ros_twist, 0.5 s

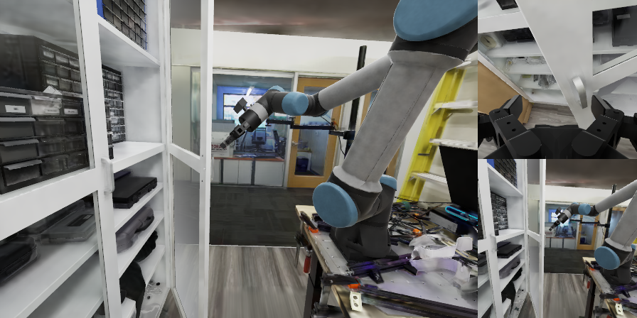R 463 -121 72, 66 35 -67, 25 -94 -25, 85. Camera 383 581 166, 3 -98 -20, -100 -5 5

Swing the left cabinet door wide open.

twist: {linear: {x: 0.008, y: -0.075, z: 0.018}, angular: {x: -0.26, y: -0.46, z: 0.13}}
gripper: {position: 0.085}
